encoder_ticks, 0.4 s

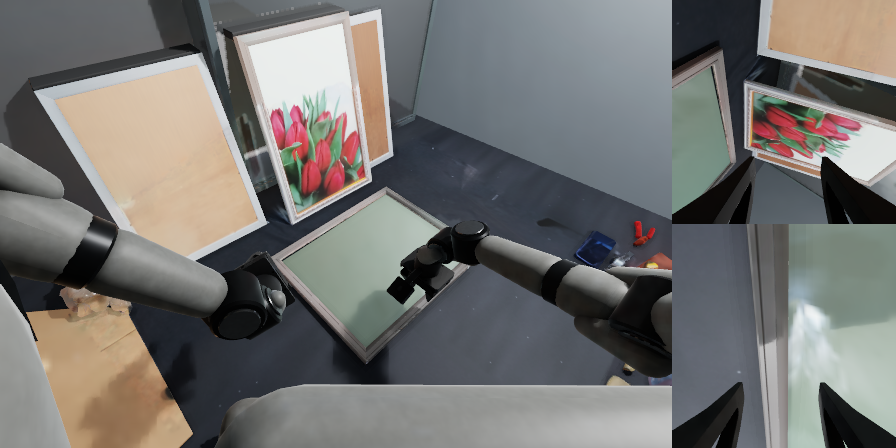R joints -26 26 -45 -72 -58 -11 -69, 501 -147 70, -2 -5 -100, 75 66 -5, 47. L joints -70 44 -116 -108 -119 -21 -74, 446 200 241, 87 25 -42, 28 45 85, 41. Torso joints 31. Base. Camera 64 60 750, 69 0 -72, 0 -100 0
1752,2339,1532,1231,1392,1927,1266,47,1253,2549,732,814,689,1807,1208,41,31,0,0,2048

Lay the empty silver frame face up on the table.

1759,2331,1543,1239,1379,1920,1266,48,1265,2549,739,818,682,1807,1208,42,31,0,0,2048
